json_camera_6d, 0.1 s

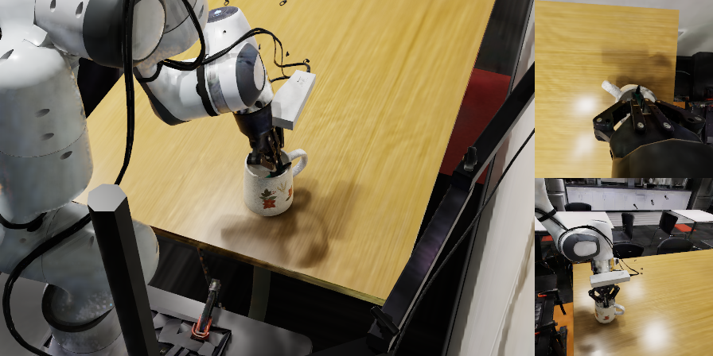R 19 -15 1412, 30 72 63, -33 69 -64, 10. Camera 1120, 0 -68 -74
{"arm": {"position": [0.019, -0.015, 1.412], "rotation": [0.898, 0.015, -0.441, -0.327, 0.692, -0.643], "gripper": 0.010}}

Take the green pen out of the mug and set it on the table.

{"arm": {"position": [0.018, -0.017, 1.408], "rotation": [0.898, 0.015, -0.441, -0.327, 0.692, -0.643], "gripper": 0.000}}
